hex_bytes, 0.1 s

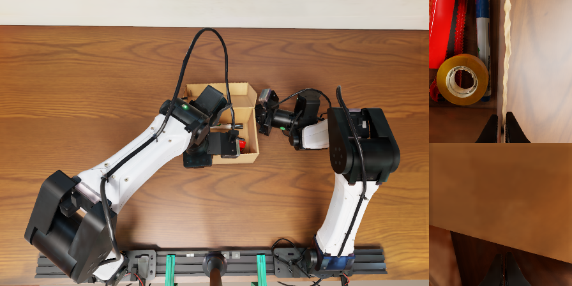R 120 761 370, -90 26 36, 38 4 92, 0. L -7 693 201, 16 99 -1, 4 -1 -100, 4. Camera 788, 3 94 33, 100 -3 0

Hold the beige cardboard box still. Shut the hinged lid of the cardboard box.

8968698208058467FFFFF7F580880F7E47FB7FBFFF
